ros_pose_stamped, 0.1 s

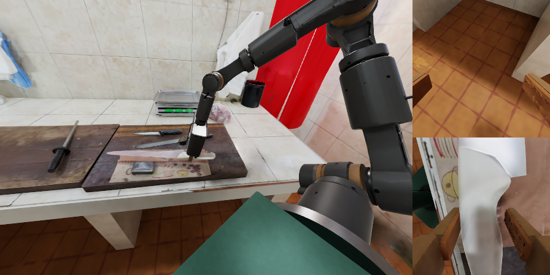R 409 -263 104, 13 15 -98, 76 -65 1, 34. L 537 426 -297, 73 1 -68, -1 -100 -3, 72. Base. Head -40 37. Camera 87 -36 477, 59 -55 -59, -64 -76 7
right_pose: {position: {x: 0.4094, y: -0.2630, z: 0.1041}, orientation: {x: -0.904, y: -0.416, z: -0.093, w: 0.039}}
right_gripper: {position: 0.0341}
left_pose: {position: {x: 0.5365, y: 0.4259, z: -0.2975}, orientation: {x: -0.917, y: 0.010, z: -0.398, w: 0.012}}
left_gripper: {position: 0.0720}
base: {forward: 0.0000, left: 0.0000, turn_left: 0.000}
head: {pan: -0.703, tilt: 0.650}

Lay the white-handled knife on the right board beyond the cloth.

right_pose: {position: {x: 0.4444, y: -0.3010, z: 0.1083}, orientation: {x: -0.897, y: -0.431, z: -0.094, w: 0.041}}
right_gripper: {position: 0.0000}
left_pose: {position: {x: 0.5366, y: 0.4258, z: -0.2975}, orientation: {x: -0.917, y: 0.011, z: -0.398, w: 0.012}}
base: {forward: -0.0001, left: 0.0000, turn_left: -0.001}
